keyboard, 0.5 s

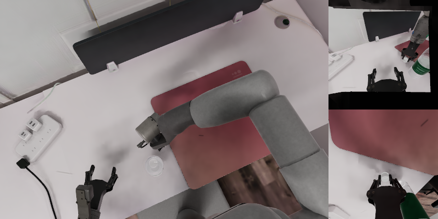R -37 1012 174, 0 100 0, 69 0 -72, 29. L -207 925 66, 12 37 92, 99 -7 -10, 68. Camera 1038, 0 96 29, 100 0 0

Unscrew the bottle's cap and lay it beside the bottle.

R> f4 z15 L> a114 f4 w66 k11 q28 l3 x11
